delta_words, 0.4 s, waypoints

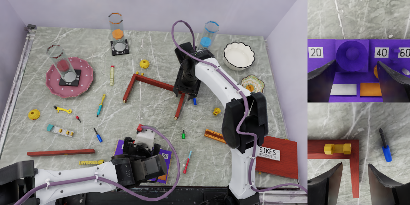R 161 814 390, 6 99 15, 95 -1 -32, 41. L -4 810 146, 16 76 63, 98 -3 -22, 67. Camera 851, 4 92 40, 100 -5 0

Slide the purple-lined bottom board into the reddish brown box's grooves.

R close 41 L left 6 down 4 near 3 tipnear 1 tipleft 1 close 30
